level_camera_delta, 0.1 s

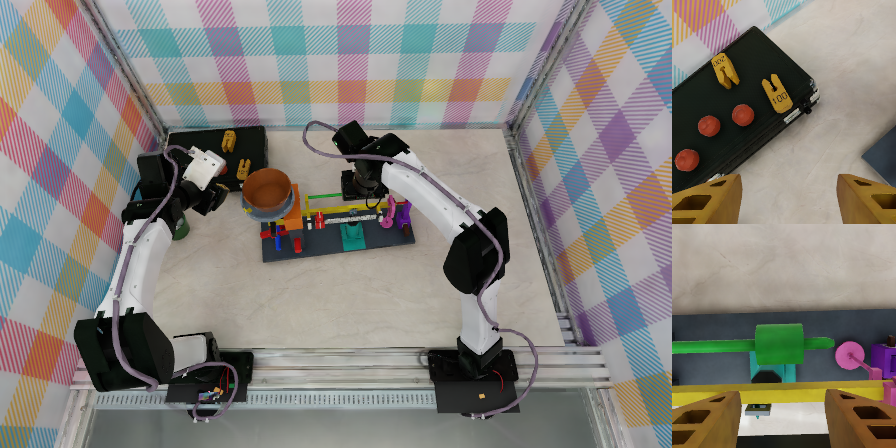R 51 783 540, -7 94 34, 99 3 13, 43. L -299 733 535, 22 62 75, 83 28 -48, 47. Camera 960, -1 87 50, 100 1 0

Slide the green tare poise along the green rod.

R500500500500500500501 L493519534514489487501
